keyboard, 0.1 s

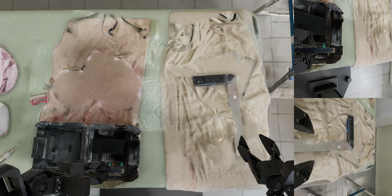R 354 764 -7, -6 64 76, 100 0 7, 62. L -154 745 -122, 56 83 -2, -3 0 -100, 12. Camera 853, -2 98 17, 100 2 0

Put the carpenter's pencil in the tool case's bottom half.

L> a1 s1 x12
